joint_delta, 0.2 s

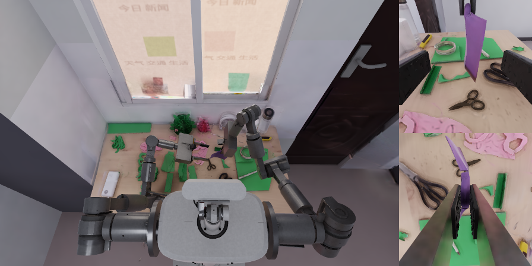R joints 154 -102 -104 -77 27 134 -50, 453 -76 186, 1 21 -98, 100 -5 -1, 8. L joints -107 -107 98 -99 -57 96 63, 461 17 149, -5 -95 -32, -100 6 0, 80. Camera -137 15 1276, 55 3 -84, 2 -100 -3

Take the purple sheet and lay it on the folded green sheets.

R500500500500500500500492 L505488533522517465504499
